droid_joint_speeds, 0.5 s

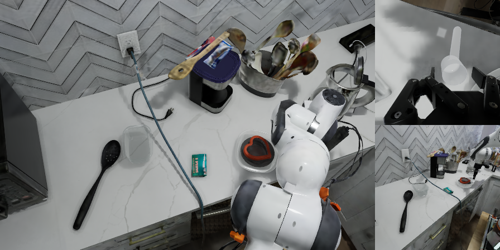R joints -31 13 -25 -116 11 128 -72, 347 -479 48, 1 0 -100, -16 99 0, 71. Camera 68 146 1138, 44 -23 -87, -46 -89 0

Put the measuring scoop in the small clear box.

[0.00, -0.01, 0.00, -0.01, 0.00, 0.00, 0.00, 0.65]
